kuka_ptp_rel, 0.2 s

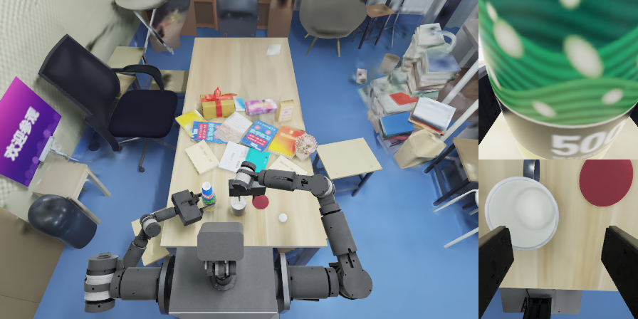R joints 12 102 151 63 112 -66 -114, 408 -80 169, 8 0 -100, 4 -100 0, 58. L joints 64 67 114 106 112 53 30, 425 103 120, 48 -82 -31, -86 -51 0, 67. Camera -157 -41 1295, 57 -1 -82, -1 -100 0

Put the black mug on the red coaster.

R: PTP_REL {A1 -0.04, A2 -0.10, A3 0.05, A4 -0.17, A5 0.01, A6 -0.15, A7 -0.04}
R: GRIP(56.6)
L: GRIP(25.7)
